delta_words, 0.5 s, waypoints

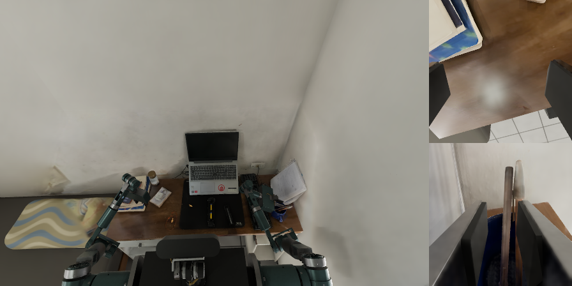R 407 1149 578, 90 42 -12, -14 0 -99, 19. L -488 1130 581, 0 100 0, 95 0 -31, 62. Camera 1266, -1 71 70, 100 2 0

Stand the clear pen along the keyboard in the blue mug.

R left 37 up 20 away 19 tipnear 9 ccw 14 tipleft 8 close 6 L right 0 tipaway 0 close 1
